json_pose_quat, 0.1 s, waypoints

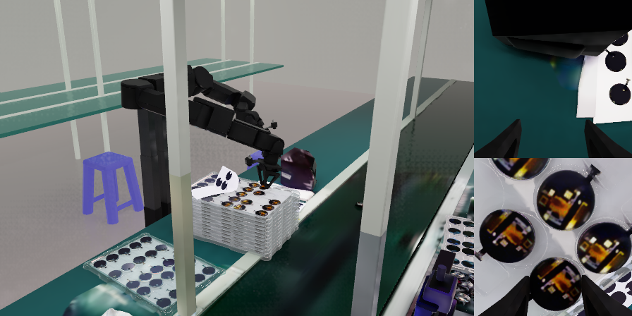R 589 -105 176, -13 -18 -97, -80 60 -1, 44. L 356 317 166, 51 8 -86, 18 -98 1, 56. Camera 1376 -1470 861, -52 78 -34, 83 56 0
{"right": {"position": [0.589, -0.105, 0.176], "rotation": [0.098, 0.446, -0.888, 0.054], "gripper": 0.044}, "left": {"position": [0.356, 0.317, 0.166], "rotation": [0.019, -0.960, -0.086, -0.265], "gripper": 0.056}}

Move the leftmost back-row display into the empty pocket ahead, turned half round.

{"right": {"position": [0.588, -0.104, 0.176], "rotation": [0.101, 0.446, -0.888, 0.051], "gripper": 0.064}, "left": {"position": [0.356, 0.316, 0.167], "gripper": 0.058}}
